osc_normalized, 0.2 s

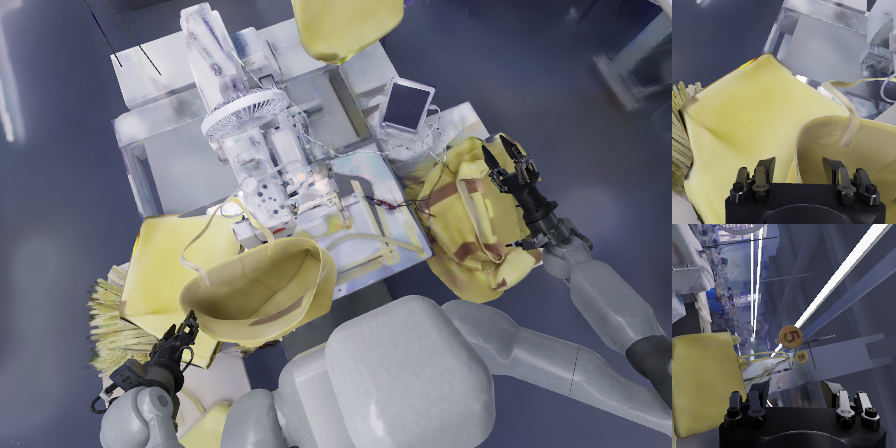R 334 -465 842, 95 20 23, -19 -22 96, 60. L 264 332 713, 58 -6 -81, 22 -95 23, 55. Camera 120 9 1594, 24 -10 -97, -39 -92 0

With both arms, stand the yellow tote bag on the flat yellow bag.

[0.176, -0.045, -0.074, 0.230, -0.038, -0.085, -0.35, 0.000, 0.000, 0.000, 0.000, 0.000, 0.000, -0.26]
